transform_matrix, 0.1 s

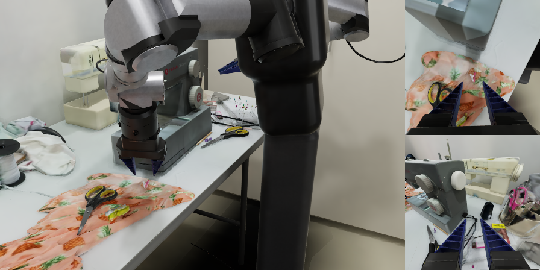R 242 -416 190, 89 37 -28, 38 -93 -1, 35. L 299 176 62, 13 -38 -91, -97 -25 -4, 49. Camera -129 1082 586, 26 -88 -39, -96 -28 0
right matrix: 0.263 0.379 0.887 0.242 0.096 -0.925 0.367 -0.416 0.960 -0.011 -0.279 0.190; gripper: 0.035
left matrix: 0.212 -0.968 0.132 0.299 -0.890 -0.247 -0.382 0.176 0.403 -0.036 -0.915 0.062; gripper: 0.049

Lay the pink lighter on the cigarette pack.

left matrix: 0.192 -0.972 0.133 0.299 -0.902 -0.229 -0.367 0.185 0.387 -0.049 -0.921 0.063; gripper: 0.050
